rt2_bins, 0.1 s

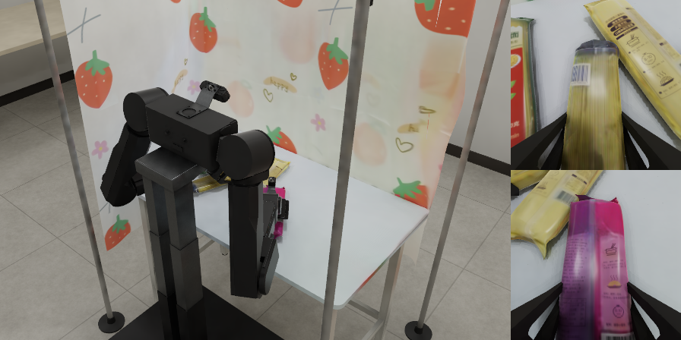R 278 -79 14, 53 36 -77, 57 -82 1, 77. L 342 193 13, 63 -20 -75, -31 -95 -1, 65. Camera -909 -1002 1225, 63 53 -56, 64 -76 0

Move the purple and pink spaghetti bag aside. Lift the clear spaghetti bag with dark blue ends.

0 127 127 142 127 128 126 162 128 128 137 128 129 128 192
